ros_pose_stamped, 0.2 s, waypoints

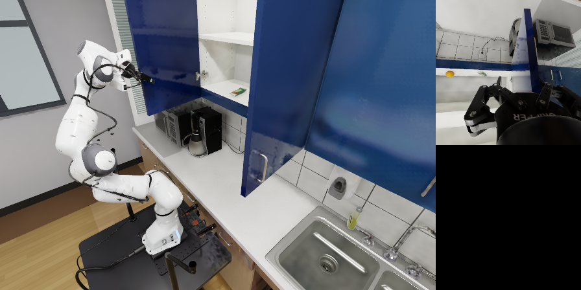R 183 384 961, 81 14 -57, -17 98 0, 87. Camera -245 -722 1275, 53 65 -54, 77 -63 0
pose: {position: {x: 0.1833, y: 0.3836, z: 0.9608}, orientation: {x: -0.077, y: 0.882, z: 0.041, w: 0.463}}
gripper: {position: 0.0870}

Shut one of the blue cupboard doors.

pose: {position: {x: 0.1851, y: 0.3361, z: 0.9669}, orientation: {x: -0.072, y: 0.883, z: 0.035, w: 0.462}}
gripper: {position: 0.0876}
